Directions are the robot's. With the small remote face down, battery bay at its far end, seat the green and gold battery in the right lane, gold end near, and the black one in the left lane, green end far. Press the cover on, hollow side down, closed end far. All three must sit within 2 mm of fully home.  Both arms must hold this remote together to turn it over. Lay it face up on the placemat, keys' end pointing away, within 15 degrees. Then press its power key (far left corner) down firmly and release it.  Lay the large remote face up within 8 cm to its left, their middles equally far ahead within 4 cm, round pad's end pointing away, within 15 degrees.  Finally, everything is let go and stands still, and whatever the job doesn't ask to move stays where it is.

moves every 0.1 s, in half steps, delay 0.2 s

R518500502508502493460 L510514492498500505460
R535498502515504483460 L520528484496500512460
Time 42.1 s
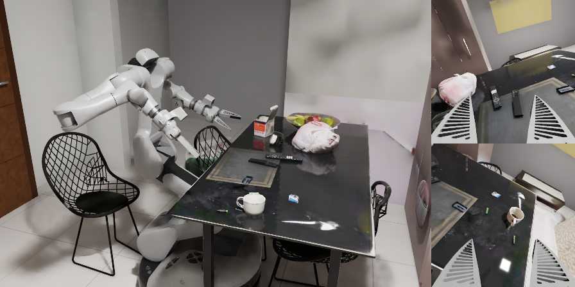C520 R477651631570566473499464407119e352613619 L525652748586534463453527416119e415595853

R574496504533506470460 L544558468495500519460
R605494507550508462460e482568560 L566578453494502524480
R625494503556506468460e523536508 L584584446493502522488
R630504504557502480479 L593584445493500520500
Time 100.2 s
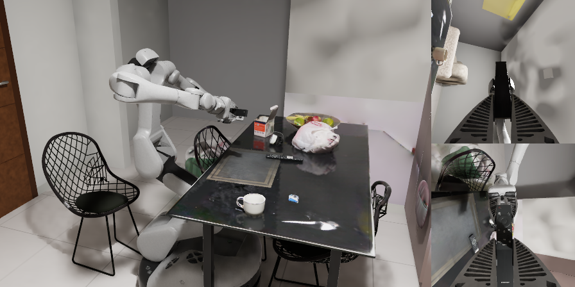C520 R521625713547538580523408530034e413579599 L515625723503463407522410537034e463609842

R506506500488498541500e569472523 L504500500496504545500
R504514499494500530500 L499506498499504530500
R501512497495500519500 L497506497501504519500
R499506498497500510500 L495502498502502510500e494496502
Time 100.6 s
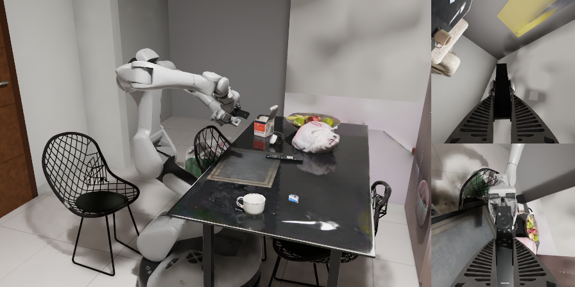C520 R523625713531556576552423536033e427570602 L517624724515461409552425541034e465605842

L495500498e493502503
L496504500
hold
hold
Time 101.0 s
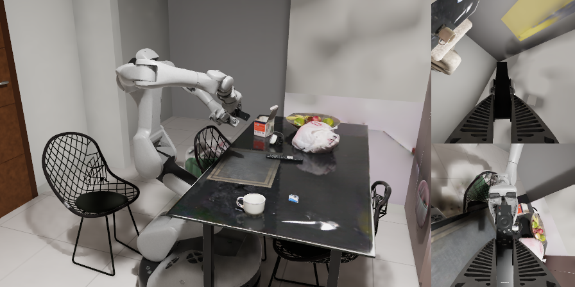C520 R523625713527559576557427537033e430569604 L517625724517462409557429541034e465603842

hold
L500502500500500500526
L500502500500500500526
L501500502500500500517
hold
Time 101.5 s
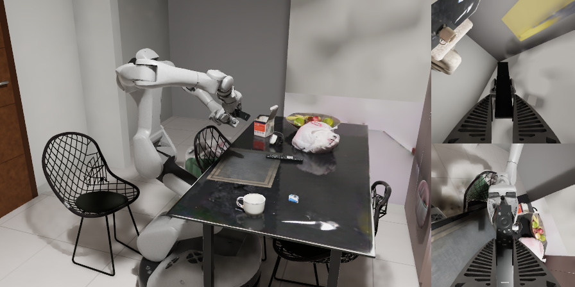C520 R523625712528559576557427537033e430569604 L517625723517462409557429540049e465604842

hold
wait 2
L498506516
L495512532
R493508488501506502500 L495520543506496493500
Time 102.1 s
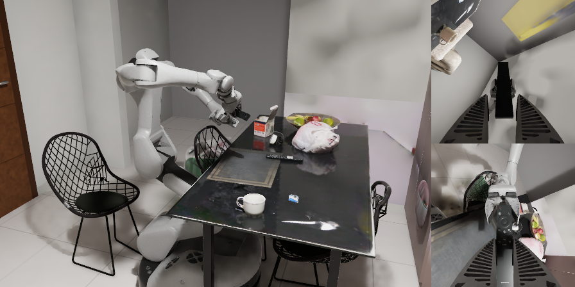C520 R523625712527559576557427537033e430569604 L517625724517462409557429540059e465603843

R488512475502512506500 L496524545513494484500
R488524464510540515500 L524548540536488471500
R489536459518564523500 L552564536556482457500
R488544462519576527500 L577592522569482461500e457460523
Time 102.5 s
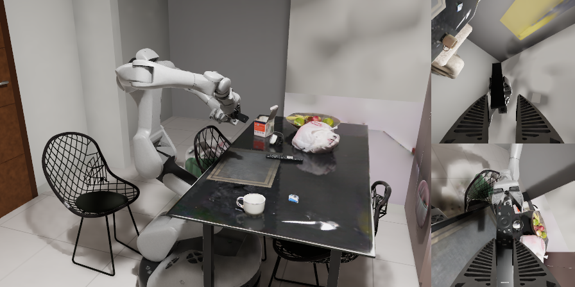C520 R522628709531559574562428531033e425570602 L517627732516467407547420536059e462600845

R489546466519580527500e425540488 L594606515571484468500e468480517
R486550469517580528500e464532497 L618582511568486472500
R480562471518576530500 L624570504566488477500
R478564476514566527500 L614570497564492482500
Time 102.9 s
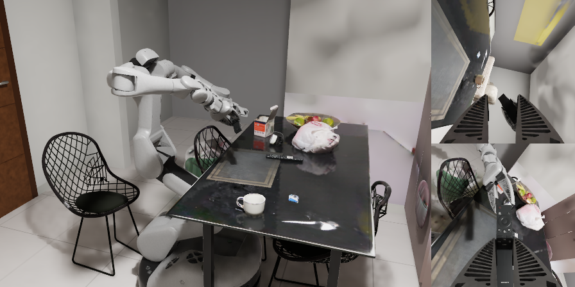C520 R520635704554557562578438489033e410575598 L531641735520503402522402502059e456592848

R481556484511558524500 L609568493561494485500e562456466
R482554487511556524500 L585550493548498490500e556472468
R485556489514558525500 L572518492534500489500
R486562492517566528500 L570494492525500488500
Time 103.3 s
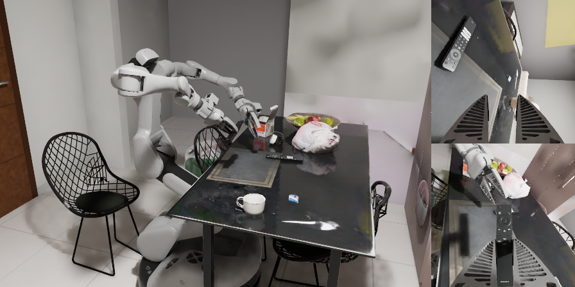C520 R518646698569564534567460438033e418576600 L555661736528547416510412454059e466583844

R488568492520574529500e616480550 L572478487521500488500
R488566496518568525500e616410573 L576476486523500487500e538526488
R497552493514562520500 L580476484525500486500e541558484
R509552484513570518500e607404611 L592492484537506486500
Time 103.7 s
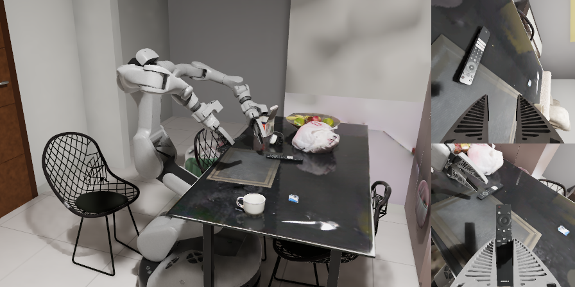C520 R513660695564576509535481408033e437572608 L562671737528564428509424436059e474585839

R504572483516578524500e595468603 L597506478545510489500
R498592490515570522500 L606520481558518490500e629546389
R493610498516560520500 L607526478565526492500e645504352
R482610498510532515500 L590524483567534496500e638446336
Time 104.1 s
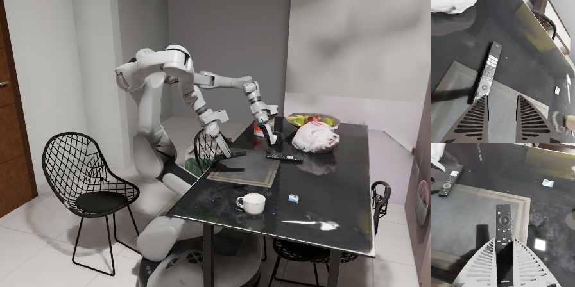C520 R512672690551585489491493401033e455558624 L574679739528580447505443418059e484596834

R488594502504508505500e523544527 L571518490564538499500e615420321
R490564502e520512529 L556494496546530497500
R496532506 L531484486527520498500
R498518505 L508496488511510500500
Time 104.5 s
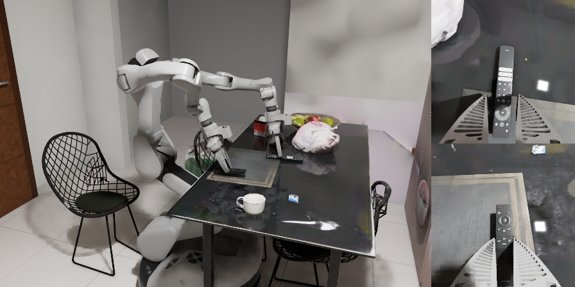C520 R512692689540590483466498406033e462572630 L586694742519597486485488402059e509592803

R496516501 L502496489e508472482
R494512502e507492512 Le504476494
R494508502e506490510 L512484493
R500500500500500500500 L500500500500500500500
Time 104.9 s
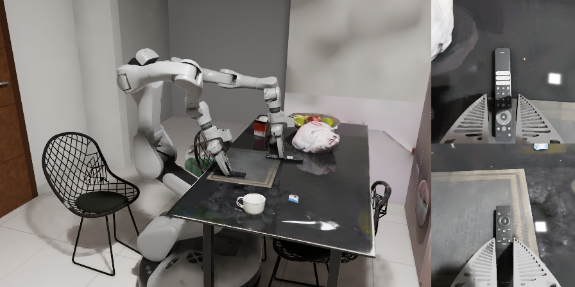C520 R512696689541590483466498406033e464572633 L589694741518598496476501403059e514586791

R500500500 L500500500
hold
hold
hold
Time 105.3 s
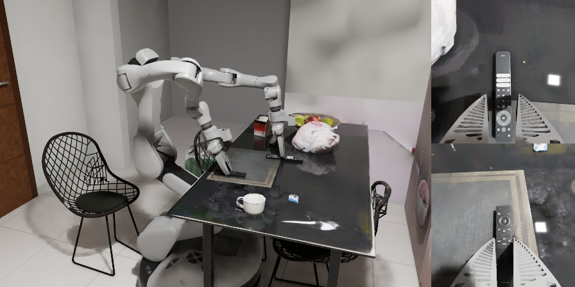C520 R513695689541590483466498406033e465571634 L590693741518598496476500403059e514585791

hold
hold
hold
hold
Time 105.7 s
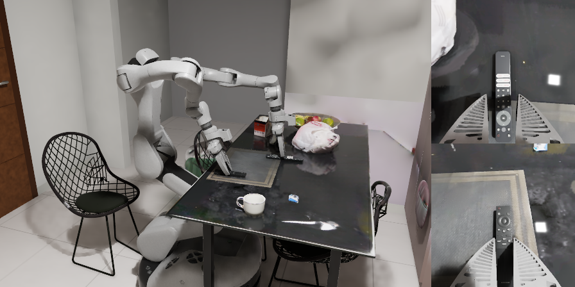C520 R513695689541590483466498406033e465571634 L590693741518598496476500403059e514584790

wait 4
R500502500499502498500
R500506500499504496500
R496506501
R496504501e507496512
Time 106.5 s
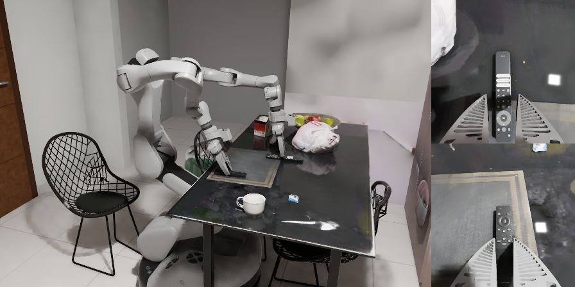C520 R513695689542589483465498406033e465571634 L590693741518598496476501403059e514584790

R496502501498500501517e504494509
R498502501498498501517
R500502500500500500512
hold
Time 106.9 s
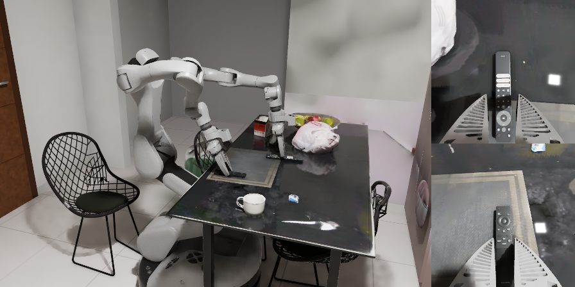C520 R512696689542589482464498407043e466571636 L590693741518598496476501403059e514584790

hold
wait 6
R497486499 L500508500499498498500
R497472499 L499518498
R519464504500488506500 L501524502497496499500
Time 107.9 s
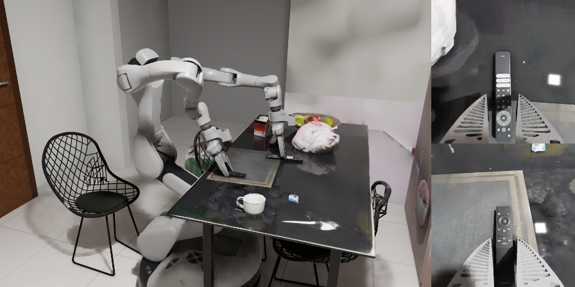C520 R512696689542589482464498407049e465571635 L590693741518598496476500403059e514584790

R534468506501476515500 L500522500e501492502
R558474506503472518500 L500514500e502482499
R567480507503470518500 L508492493
R569488508503466520500 L506490493
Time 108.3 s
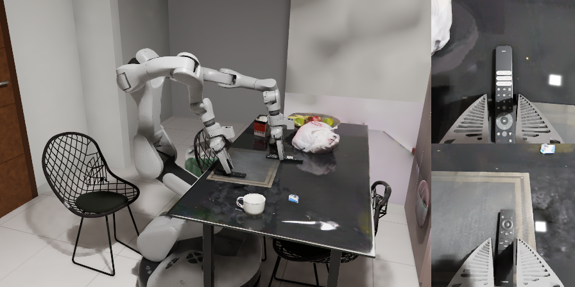C520 R514692690538591486472496404049e463566633 L589698742519598496477501403059e514585791

R567494508503466520500 L500496496
R561500509503468520500e523544526 L499498496
R549510509502468521500e529566536 Le503478497
R520522503501482515500 Le502476495
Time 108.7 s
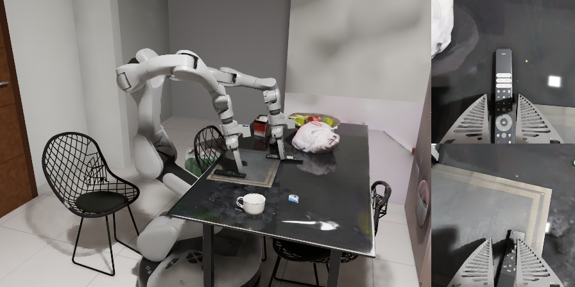C520 R527691691526596495495497400049e463564634 L590697741520598496477500403059e514584791

R501520504500492506500 L513486495
R498508507
R500500504 L493508505
L495506504
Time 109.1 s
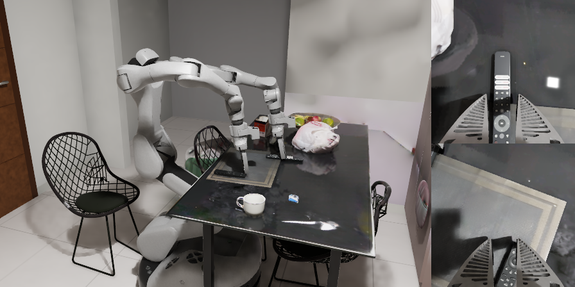C520 R534693692518598499509498400049e467573638 L590696740520598494478499403059e515581790

hold
hold
hold
hold
